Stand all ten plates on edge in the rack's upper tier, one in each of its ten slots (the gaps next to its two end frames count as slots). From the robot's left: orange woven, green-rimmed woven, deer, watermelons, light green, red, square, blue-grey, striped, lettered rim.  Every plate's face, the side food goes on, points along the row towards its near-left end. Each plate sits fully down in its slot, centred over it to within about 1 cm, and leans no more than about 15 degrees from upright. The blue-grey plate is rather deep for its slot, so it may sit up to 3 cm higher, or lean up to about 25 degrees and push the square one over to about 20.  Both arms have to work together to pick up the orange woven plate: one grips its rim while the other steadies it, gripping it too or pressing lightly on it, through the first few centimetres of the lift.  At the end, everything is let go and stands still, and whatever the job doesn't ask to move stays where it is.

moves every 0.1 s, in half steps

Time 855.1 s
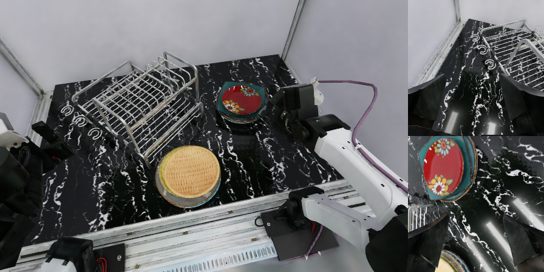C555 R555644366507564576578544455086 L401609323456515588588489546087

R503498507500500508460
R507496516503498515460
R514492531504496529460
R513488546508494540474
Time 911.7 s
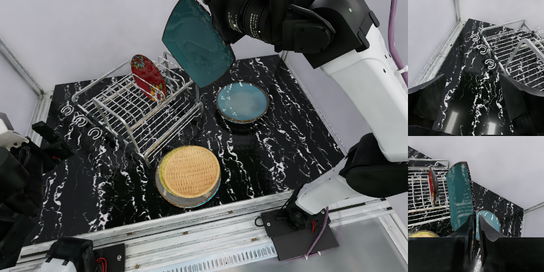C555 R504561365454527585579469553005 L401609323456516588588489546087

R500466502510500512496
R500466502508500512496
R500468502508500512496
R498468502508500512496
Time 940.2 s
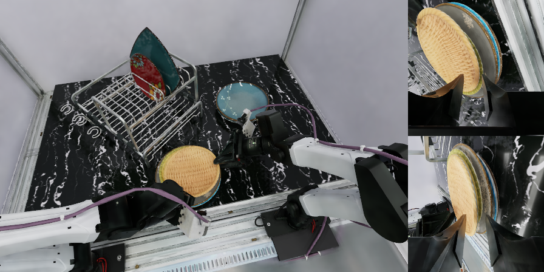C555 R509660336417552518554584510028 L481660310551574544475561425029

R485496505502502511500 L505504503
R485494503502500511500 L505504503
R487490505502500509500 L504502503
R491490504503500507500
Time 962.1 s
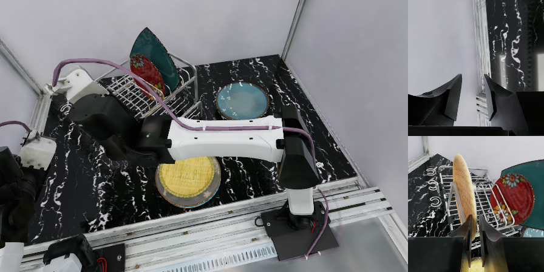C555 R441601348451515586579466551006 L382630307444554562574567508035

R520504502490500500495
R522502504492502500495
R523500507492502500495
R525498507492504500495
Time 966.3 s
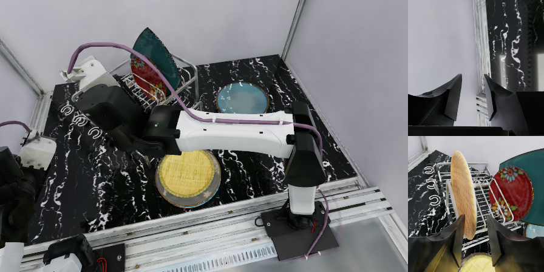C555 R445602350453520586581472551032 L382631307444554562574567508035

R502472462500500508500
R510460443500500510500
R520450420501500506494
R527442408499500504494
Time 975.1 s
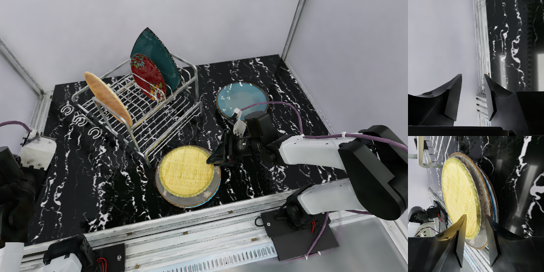C555 R504664339418554521557580519027 L382631307444554562574567508035

R478504500500500510500
R478504498500500510500
R483506494498502510500
R486504497498502508500
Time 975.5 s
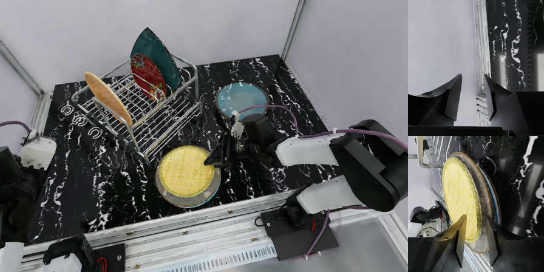C555 R502665338417552521555581518027 L382631307444554562574567508035

R488500500500502508500
R492500500
R492500500
R494500499
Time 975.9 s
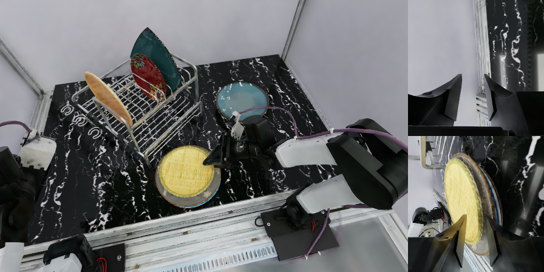C555 R501665338416550522554583518027 L382631307444554562574567508035

R494500499
R494502499
R494502499
R494502499
R494502499
R495502497
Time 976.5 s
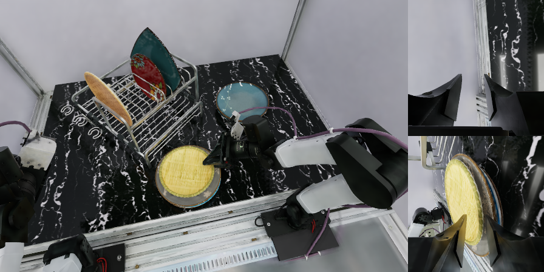C555 R501665338416549522553583518027 L382631307444554562574567508035

R496502497
hold
hold
R500506500500500500492
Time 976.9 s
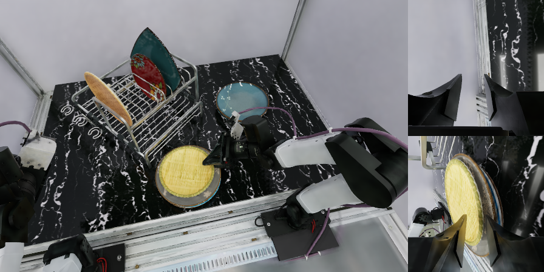C555 R501665338416549522553583518026 L382631307444554562574567508035

R504510501500500500492
R506514501500500500485
R507512504500498502490
R505508503500498502484
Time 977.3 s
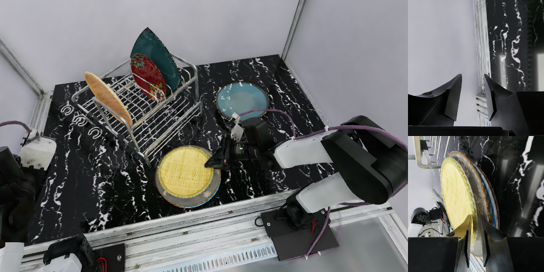C555 R501667338416550521553583517009 L382631307444554562574567508035

R503502505502498502491
R503502505502500500493
R505506503500500498493
R507508504501500496493
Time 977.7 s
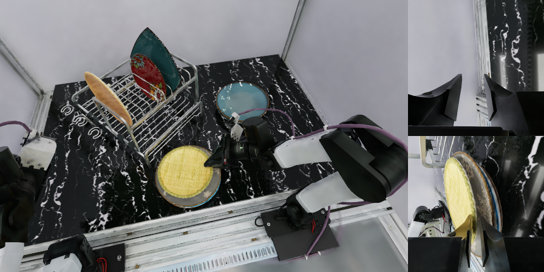C555 R500666338415548521551584518008 L382631307444554562574567508035

R507498504
R507486504
R505468503503502486494
R504452503504502478494
R501440504509502467495
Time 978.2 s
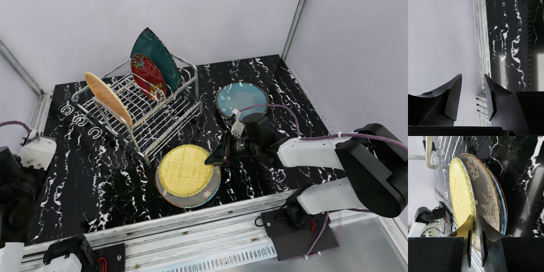C555 R501661338417551523555581518006 L382631307444554562574567508035

R500438502510500459495
R496434499512498453495
R498434498515500448495
R503440496516500444495
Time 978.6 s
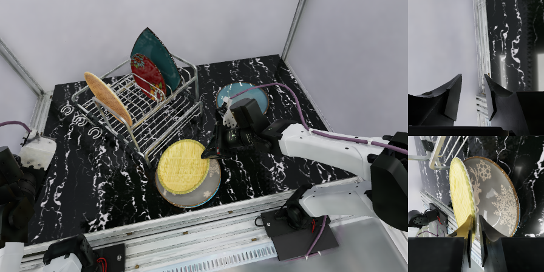C555 R498651338428565525570567524006 L382631307444554562574567508035

R507444495516502442495
R511430494522504443495
R513418495526504444495
R523392488532504451495
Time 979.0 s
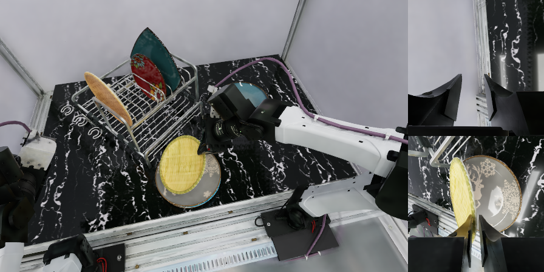C555 R495640336445578531583546531006 L382631307444554562574567508035

R529370488539502461495
R537358487541502472495
R542356486541502478495
R546354487542502482495
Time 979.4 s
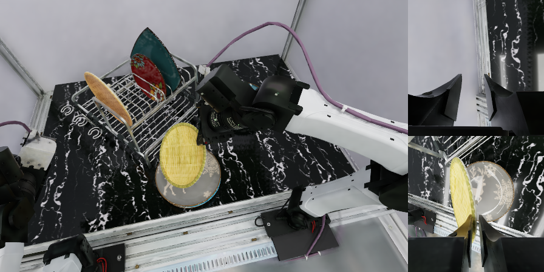C555 R496619332452576543586531540006 L382631307444554562574567508035

R544352486544502484495
R539348488549502488495
R534350493553502488495
R529366500557502489495
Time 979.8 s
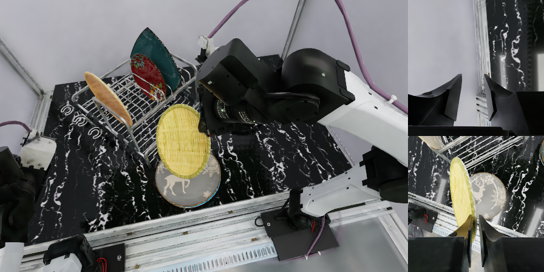C555 R497596326450566556584521550006 L382631307444554562574567508035

R525378507560502488495
R517400518563504490495
R510414522565504491495
R496428530567504493495
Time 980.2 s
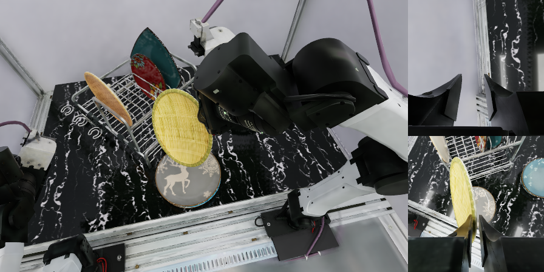C555 R497585324449553568582504558006 L382631307444554562574567508035

R482428537567504499495
R461426551563504503495
R453424558554506505495
R455412558545506511495
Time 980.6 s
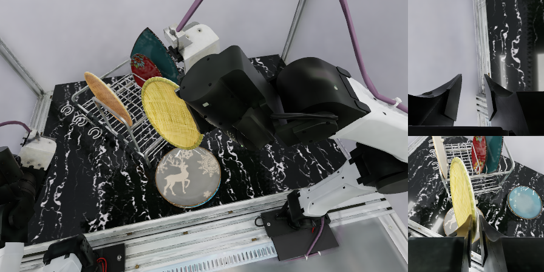C555 R491579327447537577578487561006 L382631307444554562574567508035

R468426547534506511495
R474440548523508509495
R481448543515508507495
R481452543511510506495
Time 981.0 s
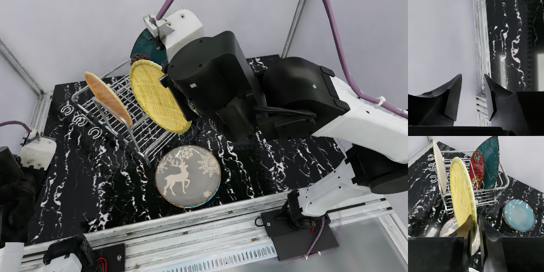C555 R486575333448530580579481559006 L382631307444554562574567508035

R483450535508508510495
R486450528506504511495
R494452521505502513495
R496452522505502513495
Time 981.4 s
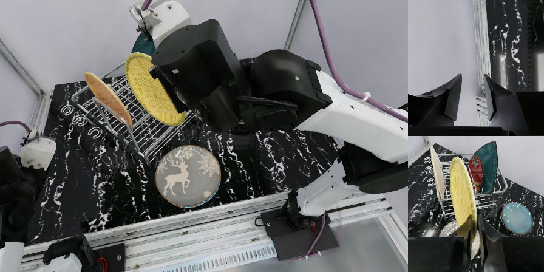C555 R483574336449529581579480557006 L382631307444554562574567508035

R494454521504502511495
R490454520504502511495
R490456520504504511495
R497464516504502509495
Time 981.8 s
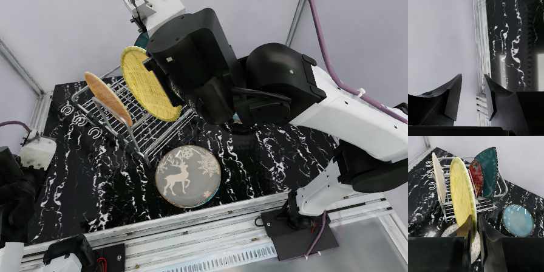C555 R481572337449528581580480557006 L382631307444554562574567508035

R501468515504502509495
R506466511504502509495
R506466511504504511495
R506466511504504511495
R506466511504504511495
R506466511504504511495
R506466511504504511495
R506466511504504511495
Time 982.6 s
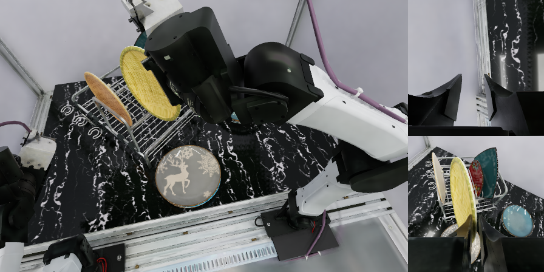C555 R480571338449528581580480557006 L382631307444554562574567508035

R506468509504504511495
R503474507502502509495
R502486502
R504492503
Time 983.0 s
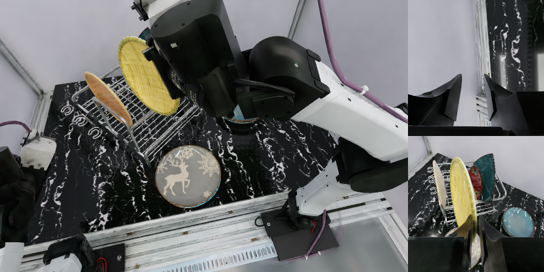C555 R481568338448525582581483557006 L382631307444554562574567508035

R502496502
R502496502
R502498502
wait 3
R485502513502502498495
R468506526502504498495
R445510542503506496495
R428516551501504496495
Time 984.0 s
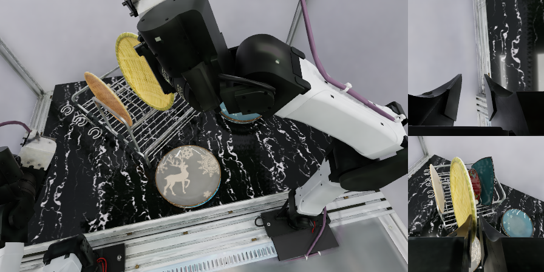C555 R476569343451525584582481554006 L382631307444554562574567508035

R436512542
R437512540500500498495
R439508541
R446500534
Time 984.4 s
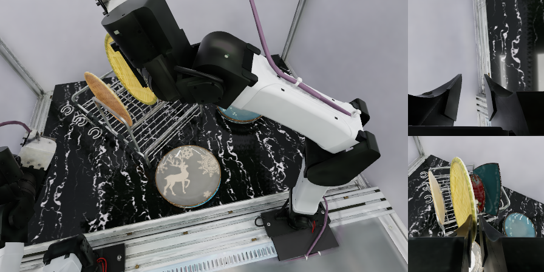C555 R466572351454526585583479552006 L382631307444554562574567508035

R443508537
R444512534
R445510532
R457506522
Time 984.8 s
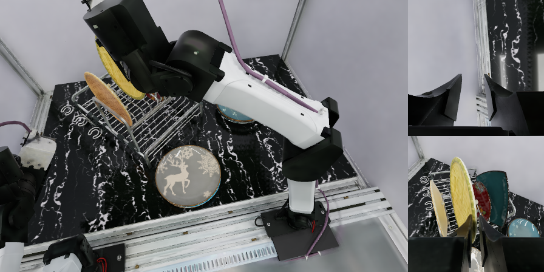C555 R458575357454526585583479551006 L382631307444554562574567508035

R466508516
R473506511
R475502511501496504495
R477504512
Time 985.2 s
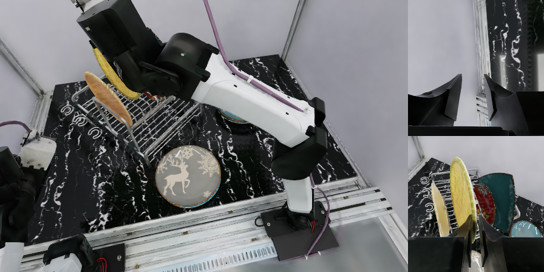C555 R455577359454526585583478552006 L382631307444554562574567508035

R480504508
R481504504
R483504503
R483506503
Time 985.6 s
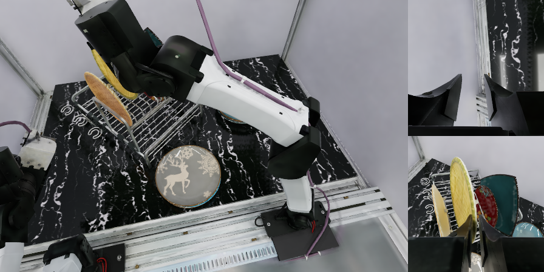C555 R453578360453526585583479552006 L382631307444554562574567508035

R485510503
R487512502
R489514502
R490518500
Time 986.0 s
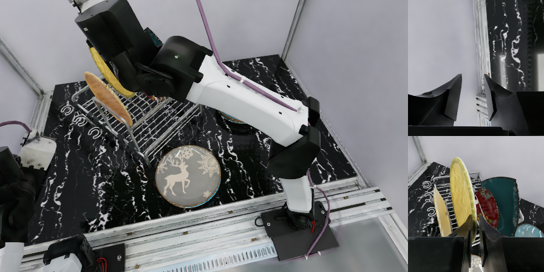C555 R452577361453524585583480552006 L382631307444554562574567508035

R492516500
R492518498
R492518498
R492518498
R492516498
R492516498
R492516498
R492516498
R492516498
R492516498
R494516499
R494516499
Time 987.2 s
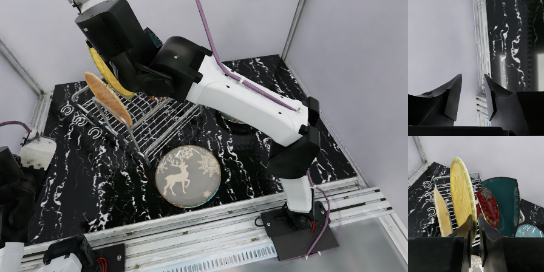C555 R452578361453524585583480552006 L382631307444554562574567508035

R494516499
R494512499
R494510499
R496510499
R496510499
R496510499
R496510499
R496510499
R496510499
R496510499
R496508499
R497514495
R496518491501498496495
R496520489
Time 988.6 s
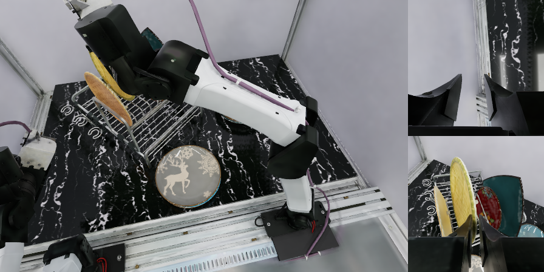C555 R451581361453526584582479553006 L382631307444554562574567508035

R501512484505498497495
R506498483506500501495
R508488481507500504495
R515474477507500506495
